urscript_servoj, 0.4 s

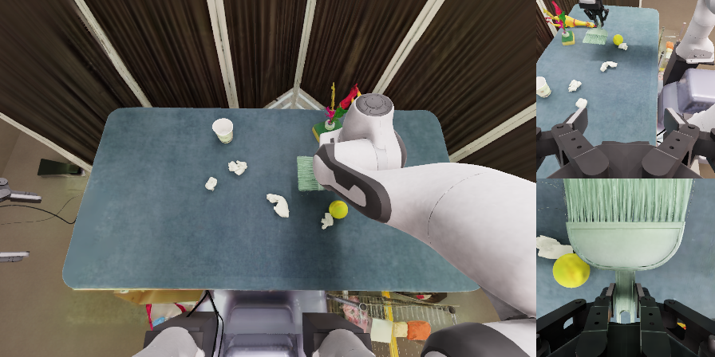R joints -3 10 4 -129 -10 139 -127, 536 -257 139, 0 -10 -99, 100 1 -1, 21. L joints 1 -36 38 -130 -21 81 68, 292 378 439, 10 -71 -70, -99 -14 0, 85. Camera 224 -16 849, 37 -1 -93, 1 -100 1
servoj([-0.0534, 0.1818, 0.0644, -2.2530, -0.1705, 2.4223, -2.2210]) # right
rq_move(193) # right
servoj([0.0237, -0.6196, 0.6719, -2.2631, -0.3598, 1.4196, 1.1843]) # left
rq_move(0) # left

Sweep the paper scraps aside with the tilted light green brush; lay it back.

servoj([-0.0052, 0.0407, 0.0442, -2.3871, -0.3390, 2.3563, -1.9425]) # right
rq_move(255) # right
